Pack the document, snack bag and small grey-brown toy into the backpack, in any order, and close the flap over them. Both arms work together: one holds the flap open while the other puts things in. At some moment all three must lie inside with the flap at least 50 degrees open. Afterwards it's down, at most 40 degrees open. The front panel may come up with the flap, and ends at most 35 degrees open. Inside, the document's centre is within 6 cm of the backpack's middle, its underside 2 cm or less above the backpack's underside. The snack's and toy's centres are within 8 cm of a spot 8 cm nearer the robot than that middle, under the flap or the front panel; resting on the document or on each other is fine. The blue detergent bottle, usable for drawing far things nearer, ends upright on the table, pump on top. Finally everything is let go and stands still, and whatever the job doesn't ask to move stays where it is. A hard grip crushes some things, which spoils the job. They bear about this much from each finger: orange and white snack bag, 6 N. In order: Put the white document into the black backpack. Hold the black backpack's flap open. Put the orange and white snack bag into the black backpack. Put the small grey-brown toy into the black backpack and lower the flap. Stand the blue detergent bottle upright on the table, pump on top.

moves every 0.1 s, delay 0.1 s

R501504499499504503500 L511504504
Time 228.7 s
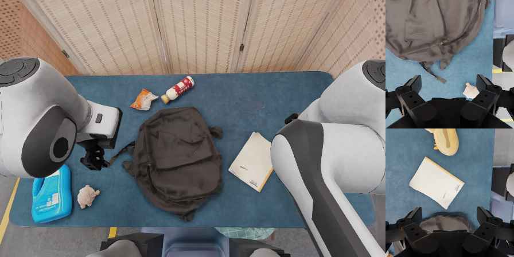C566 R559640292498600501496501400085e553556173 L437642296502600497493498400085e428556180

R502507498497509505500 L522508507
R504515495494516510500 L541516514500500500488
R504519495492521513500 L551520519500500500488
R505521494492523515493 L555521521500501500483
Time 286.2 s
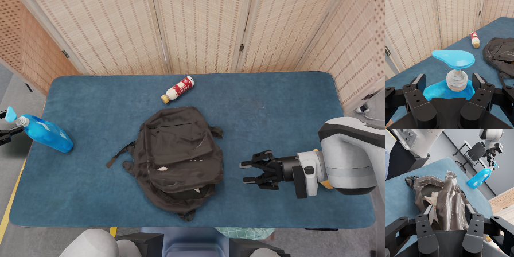C566 R535670284406535499473431567050e564549223 L345653328562544564570504429072e394560238

L473489474
L470485472
L475487478
L482491484
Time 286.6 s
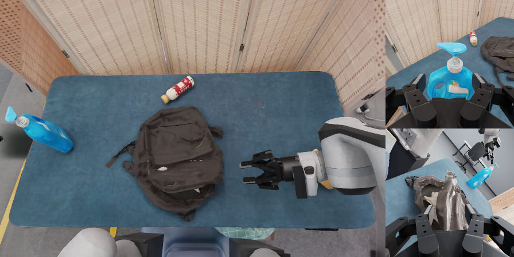C566 R535670284406535499473431567050e564549223 L334648317562544565571504429072e391561236

L493499495
L498500500
hold
hold
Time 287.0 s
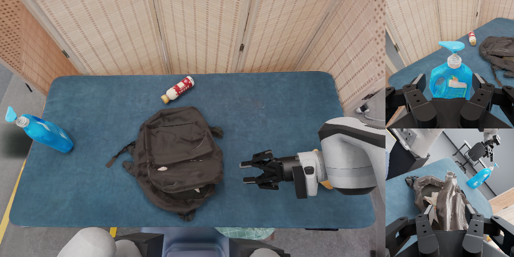C566 R535670284406535499473431567050e564549223 L331647314563544564570504429072e389562235

hold
hold
hold
hold
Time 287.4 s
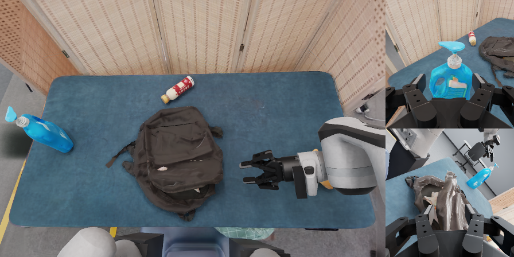C566 R535670284406535499473431567050e564549223 L331646314563544564570504429072e389562235

hold
hold
hold
hold
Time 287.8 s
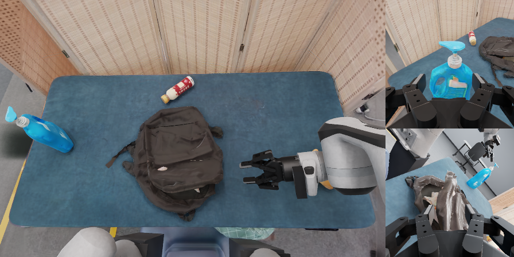C566 R535670284406535499473431567050e564549223 L331647314563544564570504429072e389562235

hold
hold
hold
hold
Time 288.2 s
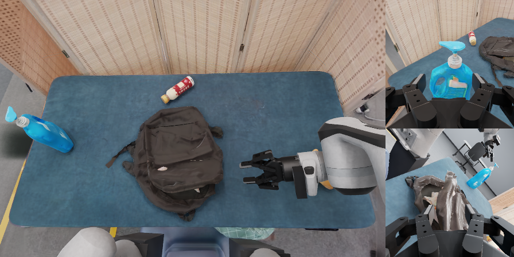C566 R535670284406535499473431567050e564549223 L331647314563544564570504429072e389562235

done
